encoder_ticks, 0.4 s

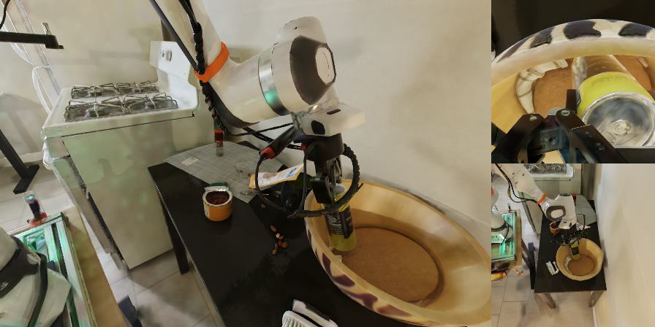R joints -22 14 -2 -126 -42 149 88, 534 -283 159, 8 -41 -91, 97 23 -2, 58. Camera 175 -362 447, 60 60 -53, 72 -69 4
1798,2210,2026,610,1568,3748,3048,58

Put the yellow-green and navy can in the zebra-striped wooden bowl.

1808,2240,2014,616,1538,3768,3096,17
